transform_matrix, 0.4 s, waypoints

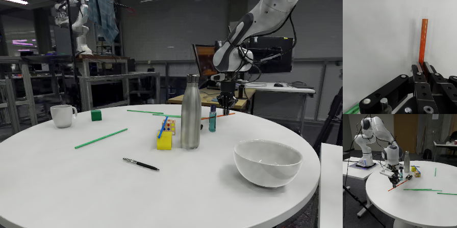R 571 -391 38, 2 1 -100, -94 35 -2, 7. Camera 196 605 285, 57 -78 -24, -81 -59 0
matrix: -0.350 -0.937 0.020 0.571 -0.937 0.350 0.006 -0.391 -0.012 -0.017 -1.000 0.038; gripper: 0.007

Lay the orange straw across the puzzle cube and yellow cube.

matrix: -0.061 -0.998 -0.004 0.626 -0.998 0.061 -0.005 -0.234 0.005 0.004 -1.000 0.118; gripper: 0.000
